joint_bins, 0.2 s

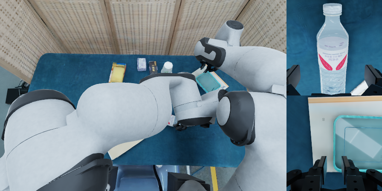R joints -3 39 -4 -94 3 132 -2, 684 -320 85, -1 0 -100, -77 -64 1, 21. L joints -18 22 -35 -120 29 124 -15, 357 -147 123, 5 26 -97, -98 19 0, 85. Camera 160 6 862, 37 4 -93, 9 -100 0

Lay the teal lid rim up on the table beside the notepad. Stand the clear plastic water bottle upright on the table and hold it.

126 137 128 133 129 132 130 65 128 129 128 128 128 129 128 255
